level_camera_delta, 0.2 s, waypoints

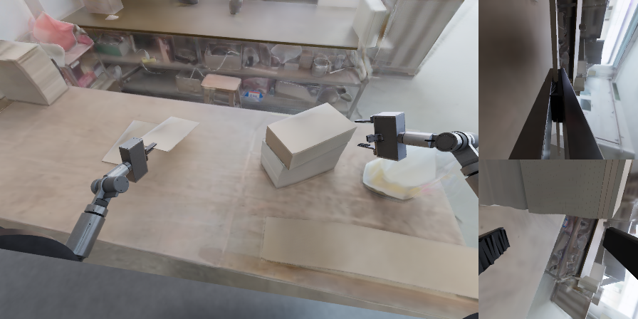R 494 660 666, -37 59 72, -27 -81 53, 96. L -384 755 684, 31 29 91, 10 -96 28, 0. Base. Head 8 52. Camera 900, 0 78 62, 100 0 0

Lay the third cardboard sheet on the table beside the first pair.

R500500500500500500501 L496520501494493502499 B500500500
